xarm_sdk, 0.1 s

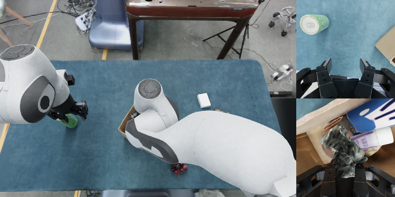R 503 13 99, 10 9 -99, -63 77 1, 27. L 423 265 246, -17 -4 -98, 19 -98 0, 57. Camera 245 -16 875, 39 0 -92, 3 -100 1
right.set_servo_cartesian([503.2, 13.1, 99.1, 179.5, 7.8, -140.8])
right.set_gripper_position(269)
left.set_servo_cartesian([423.5, 264.8, 246.0, 179.8, 10.3, 11.1])
left.set_gripper_position(569)

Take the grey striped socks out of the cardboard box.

right.set_servo_cartesian([506.3, 13.2, 137.0, 179.9, 7.9, -140.8])
right.set_gripper_position(3)
left.set_servo_cartesian([423.4, 264.9, 245.9, 179.8, 10.3, 11.1])
left.set_gripper_position(568)
